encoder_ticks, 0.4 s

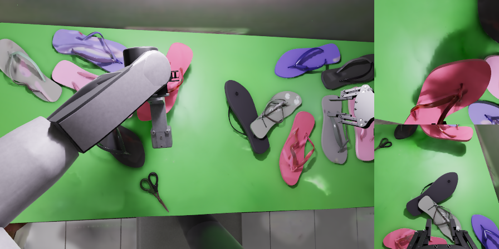R joints 73 79 -81 -105 39 24 61, 381 -222 287, 10 56 -82, 98 -18 -1, 29. L joints -74 44 98 -86 39 -31 -48, 473 157 134, 22 -16 -96, -8 98 -18, 9. Camera 302 203 848, 7 -15 -99, -1 -99 15
2874,2947,1127,858,2492,2319,2744,29,1211,2544,3163,1075,2487,1699,1500,9

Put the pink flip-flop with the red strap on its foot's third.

2874,2947,1127,858,2492,2319,2744,30,1249,2680,3132,969,2484,1758,1477,0
